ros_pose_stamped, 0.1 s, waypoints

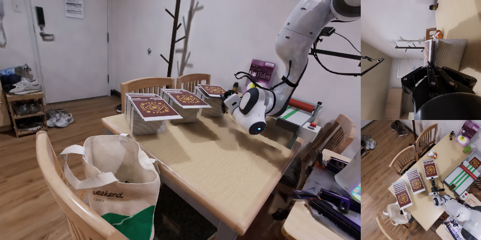R 635 -76 151, 83 -55 2, 1 -2 -100, 4. Camera 152 821 439, 58 -70 -42, -71 -68 15
pose: {position: {x: 0.6346, y: -0.0764, z: 0.1510}, orientation: {x: -0.334, y: 0.617, z: -0.630, w: 0.334}}
gripper: {position: 0.0038}

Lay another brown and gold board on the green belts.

pose: {position: {x: 0.6305, y: -0.0748, z: 0.1558}, orientation: {x: -0.333, y: 0.624, z: -0.625, w: 0.330}}
gripper: {position: 0.0000}
